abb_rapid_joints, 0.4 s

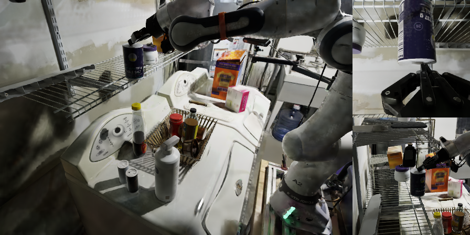R joints -60 -1 59 -106 8 166 -7, 750 -8 464, 86 1 -50, -1 100 0, 0. Camera 246 650 627, 34 -77 -54, -90 -43 5
MoveAbsJ [-59.9,-1.4,59.0,-106.3,7.8,166.1,-7.0], vmax, fine, tool0;
g_MoveTo 0.2;

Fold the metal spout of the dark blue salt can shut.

MoveAbsJ [-57.7,-8.2,54.4,-105.2,20.4,160.6,-15.1], vmax, fine, tool0;
g_MoveTo 51.6;
